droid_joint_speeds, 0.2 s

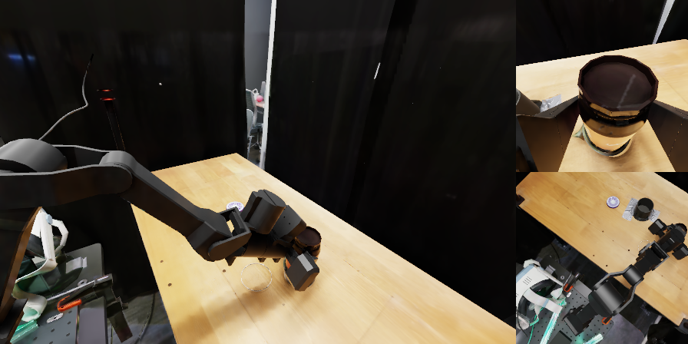R joints -9 119 67 24 -4 3, 551 -75 98, 88 -7 -48, -12 -99 -7, 66. Camera 248 -321 485, 49 74 -46, 85 -53 4

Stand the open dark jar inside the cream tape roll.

[0.01, 0.09, -0.08, 0.18, 0.02, -0.02, 0.71]
